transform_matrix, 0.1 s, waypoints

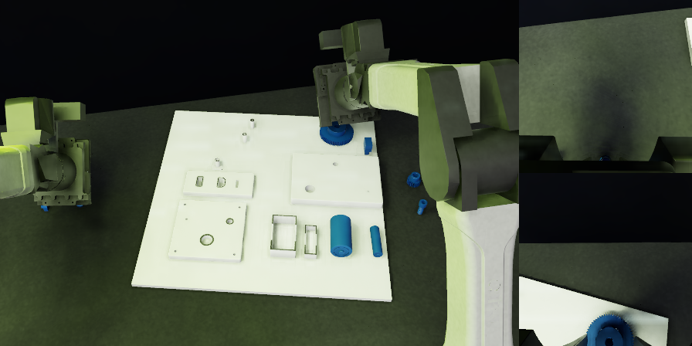R 549 -261 42, 71 -1 -70, -2 -100 0, 53. L 474 205 19, 64 -11 -76, -17 -99 0, 31. Camera -131 12 717, 65 -12 -75, -19 -98 0
right matrix: 0.704 -0.016 0.710 0.549 -0.014 -1.000 -0.009 -0.261 0.710 -0.003 -0.704 0.042; gripper: 0.053
left matrix: 0.750 -0.166 0.640 0.474 -0.125 -0.986 -0.109 0.205 0.649 0.002 -0.760 0.019; gripper: 0.031

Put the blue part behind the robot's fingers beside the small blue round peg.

right matrix: 0.711 -0.023 0.703 0.548 -0.019 -1.000 -0.013 -0.260 0.703 -0.004 -0.712 0.033
left matrix: 0.749 -0.162 0.642 0.474 -0.124 -0.987 -0.104 0.205 0.651 -0.001 -0.759 0.019; gripper: 0.032
